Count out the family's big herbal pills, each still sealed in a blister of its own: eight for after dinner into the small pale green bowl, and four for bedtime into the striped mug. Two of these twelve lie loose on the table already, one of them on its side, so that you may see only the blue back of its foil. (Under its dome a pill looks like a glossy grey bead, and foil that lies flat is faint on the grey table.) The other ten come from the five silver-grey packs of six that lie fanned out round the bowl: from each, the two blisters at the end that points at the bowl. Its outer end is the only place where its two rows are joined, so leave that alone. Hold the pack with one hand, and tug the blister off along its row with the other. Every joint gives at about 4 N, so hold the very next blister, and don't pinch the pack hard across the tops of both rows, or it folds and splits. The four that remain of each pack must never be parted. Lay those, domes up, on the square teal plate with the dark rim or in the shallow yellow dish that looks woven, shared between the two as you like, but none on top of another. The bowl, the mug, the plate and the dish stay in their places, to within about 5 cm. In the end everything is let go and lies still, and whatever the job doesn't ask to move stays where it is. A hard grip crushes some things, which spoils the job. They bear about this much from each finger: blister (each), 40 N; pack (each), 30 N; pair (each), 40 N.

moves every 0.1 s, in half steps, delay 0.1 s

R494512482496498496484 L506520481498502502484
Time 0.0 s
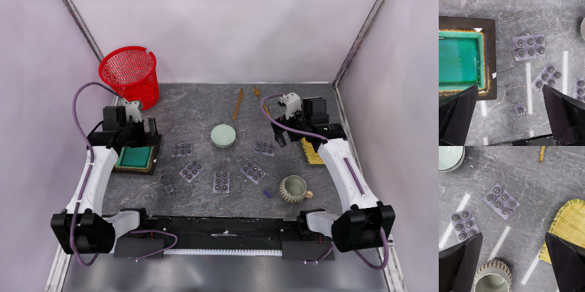C560 R553687371470570564586491550086 L425692368518576563598483493086

R490524465491496495484 L514540462494504505484
R481550426474488482488 L527576425485512514488
R473566394461480472500 L539592404480520520500
R471570374448474461500 L543606389473526527500
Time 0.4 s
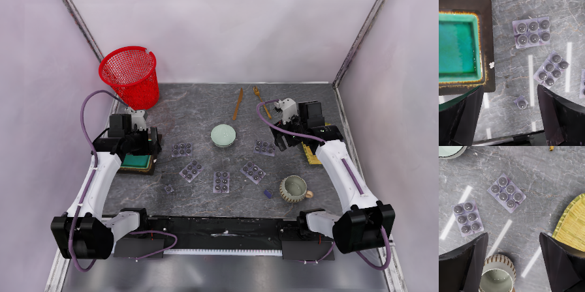C560 R550693365470576557584493554070 L428701360518581557598485490071

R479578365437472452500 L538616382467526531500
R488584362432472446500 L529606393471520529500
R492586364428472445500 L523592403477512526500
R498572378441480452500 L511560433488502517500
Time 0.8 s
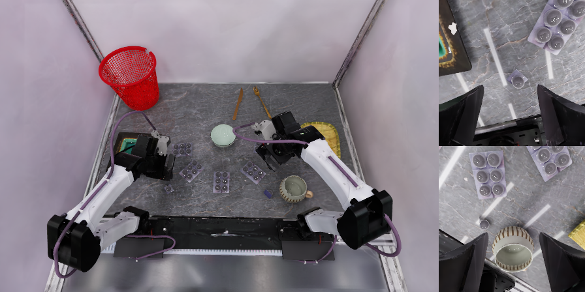C560 R543705347479594527571495571070 L436719341515591538596496472071

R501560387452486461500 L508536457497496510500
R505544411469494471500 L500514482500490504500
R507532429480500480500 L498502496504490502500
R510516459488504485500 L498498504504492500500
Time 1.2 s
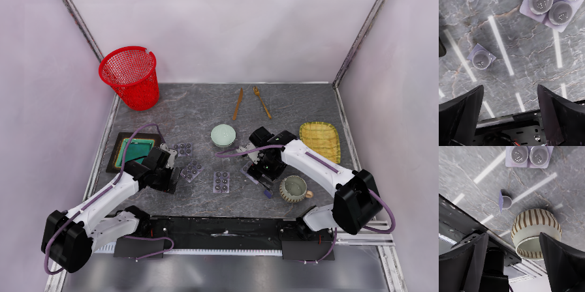C560 R540715331494600503561501579070 L437726333510594533595501470071

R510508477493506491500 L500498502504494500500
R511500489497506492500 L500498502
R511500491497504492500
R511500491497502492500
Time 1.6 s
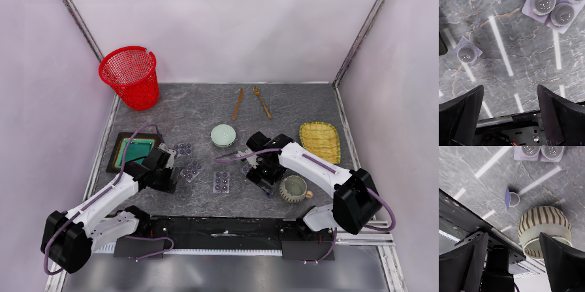C560 R540716329497600500562502578070 L437726333509594534596501472071

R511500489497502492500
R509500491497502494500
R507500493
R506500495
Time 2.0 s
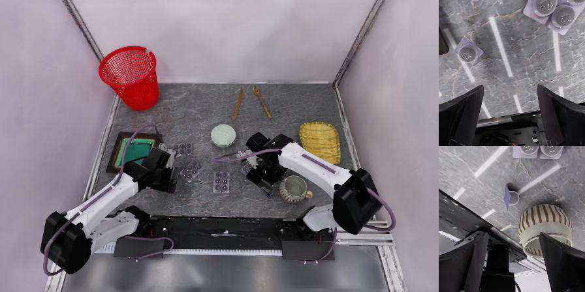C560 R541716328498600500563501578070 L437726334509593535596501473071

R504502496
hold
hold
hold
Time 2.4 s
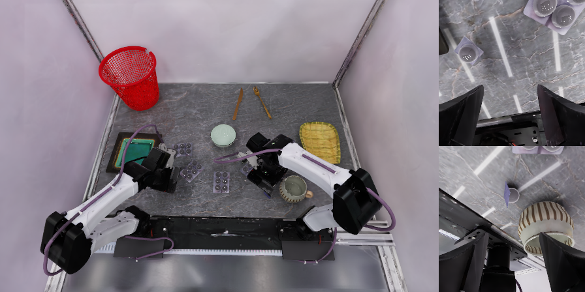C560 R541716327500600499563501577070 L437726334509593535596501473071

hold
hold
R490514503500498500480 L489500509502488500486
R484528504500498500480 L478500518504474500486
R482560504500496500486 L463500532508446501490
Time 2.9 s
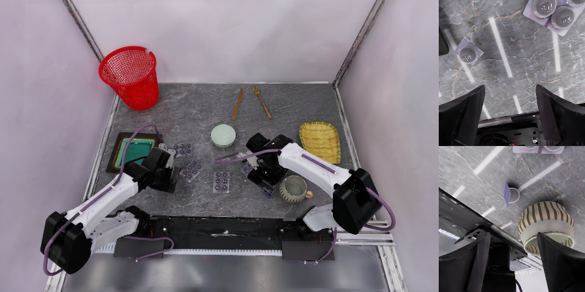C560 R541717327500600498563501578058 L437726334508593536597501474062

R483584508 L452500541510422503500
R483588512505498506500 L448502543514406503500
R482580518509500507500 L446502546514396503500
R478556524511500509500 L450508545516396502500
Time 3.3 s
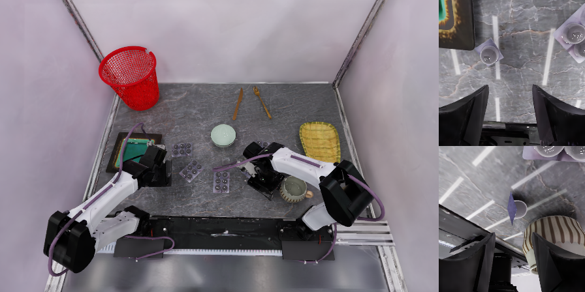C560 R542729324504600494562502579050 L431727338495592540600503507057

R478540526511500509500 L452514545519400504500
R480522524511500509500 L464526540517420504500
R484512520509500507500 L471534535516436502500
R489506513507500505500 L477534526512458503500
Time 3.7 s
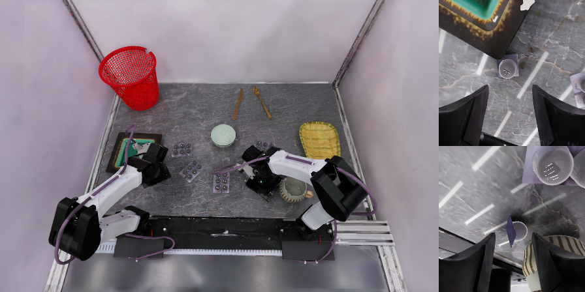C560 R540735326502600496561502579050 L426730343476589538588503547057

R491502511504500504500 L480532518508474501500
R493502509 L485518516506484501500
R495502509 L489506513506490501500
R495500507 L491502509504494504500
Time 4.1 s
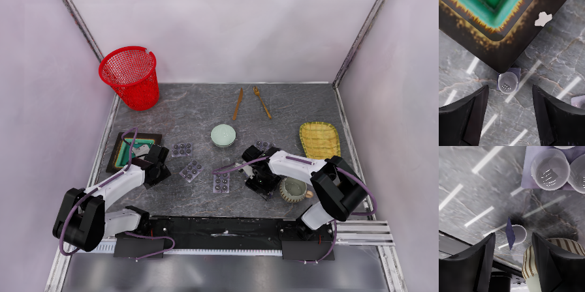C560 R540735327501600497561501579050 L425735345472588538582501558057

R497500506 L488502503500494504500
R498500504 L488502499499496506500
L488502499499496506500
L488502499498496504500
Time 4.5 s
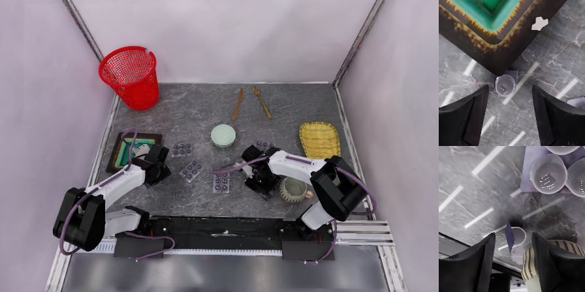C560 R539736327500600498561501579050 L424735346472587539581500558057

L492502499
L494500499
hold
hold
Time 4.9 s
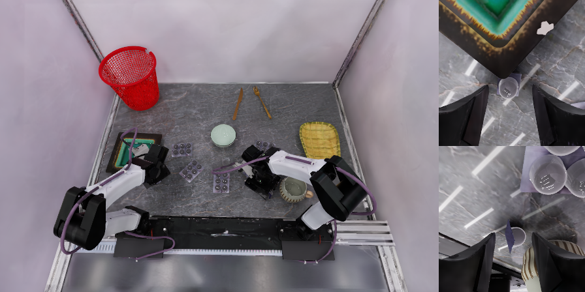C560 R539736327500600498561501579050 L423735346470587539580501560057

hold
R500498502502500500495 L500500498500500500495
R500498500500500500495 L500500498500500500495
R500498500500500500492 L500500498498500500492
R498498500500500502492 L500500498498500500492
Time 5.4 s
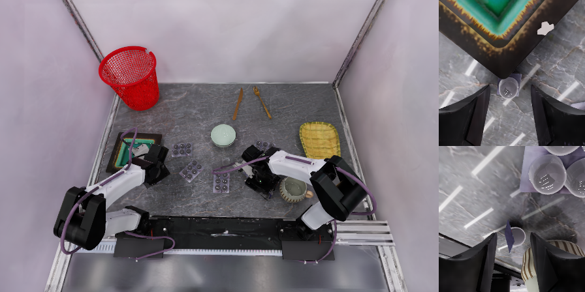C560 R539736327500600499561501579045 L423735346470587539580501560052

R498498500500500502492 L500500498500500500492
R498498500500500502492 L500500498500500500492
R498498500500500502492 L500500498500500500492
R498498500500500502492 L500500498500500500492
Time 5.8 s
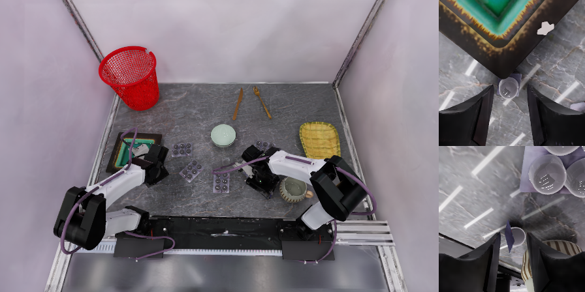C560 R539736327500600499561501579034 L423735346470587539580501560042

R498498500500500502492 L500500498500500500492
R498498500500500502492 L500500498500500500492
R498498500500500500492 L500500498500500500492
R498498500500500502492 L500500498500500500492
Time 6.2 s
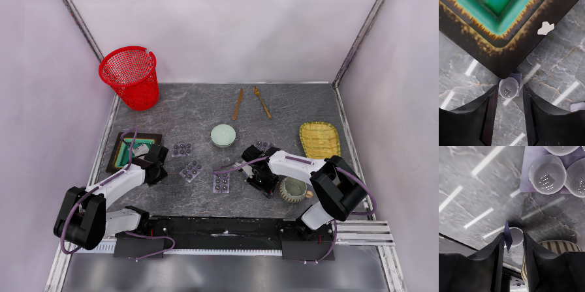C560 R539736327500600499561501579025 L423735346470587539580501560031

R498498500500500502495 L500500500500500500492
R498498500500500500495 L500500500500500500492
R496476500500500500506 L500500500500500500492
R494452501 L500500500500500500492
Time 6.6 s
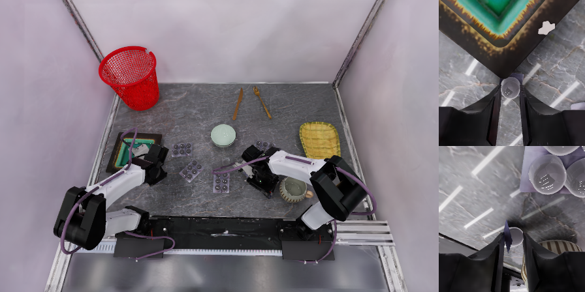C560 R539736327500600499561501579025 L423735346470587538580501560023

R490406505511522507500 L500500500500500500495
R488368503521544512500 L500500500500500500495
R514360497528566517500 L508484495500500500506
R540370494530582517500 L513468491
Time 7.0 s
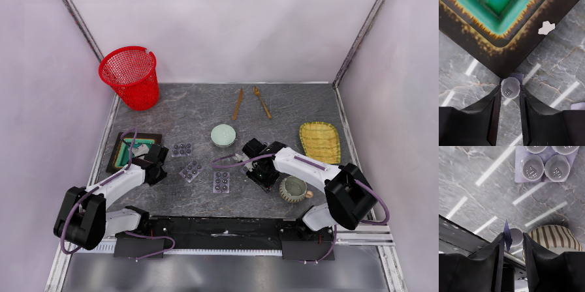C560 R536722330493600507569499573025 L423735346470587538580501560023

R590418493528592515500 L532428483498508500500
R623454500528596515500 L553388485500516498500
R635500505523582512500 L591380521500528498500
R633536499515560507500 L613398545496536498500
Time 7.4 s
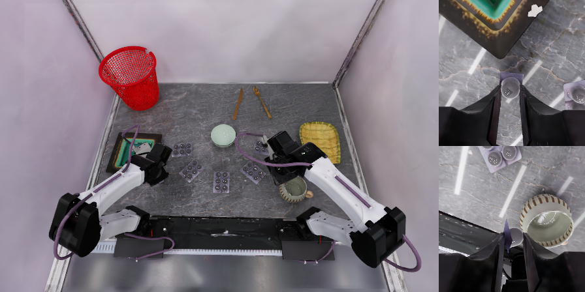C560 R547706331487595530593501537025 L429726344473587540583501555023

R588572499504532502500 L628442570486544503500
R545594506500508500500 L633474587484552504500
R507592513502490500500 L640486599484560500500
R494580521506490501500 L651478606489568493500
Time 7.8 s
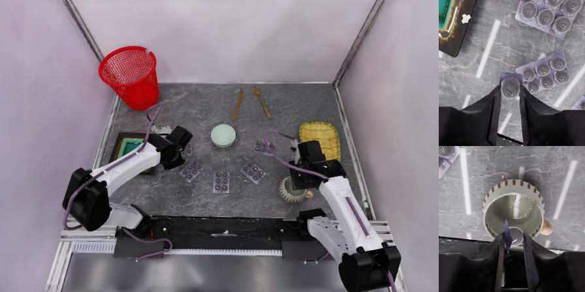C560 R563716328495594534599500513025 L446717355478589540592506538023

R495554527510492503500 L664470616493572489500
R495538527510494503500 L671472618493576487500
R494522525508496501500 L668476614491572489500
R496514520506496501500 L664478608489568491500
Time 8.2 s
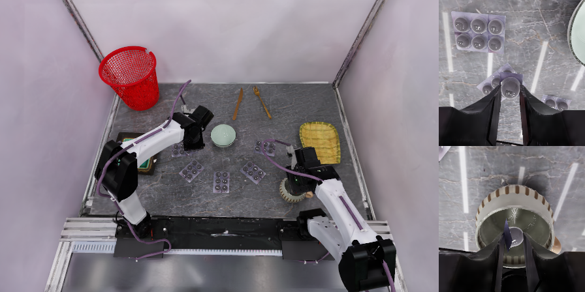C560 R563725329494594534599500516025 L468715373491591540599505510023

R497510514 L650492594489556493500
R499510508 L636508577490544497500
R499510506 L595546543490532499500
R498512504 L564574520490522499500
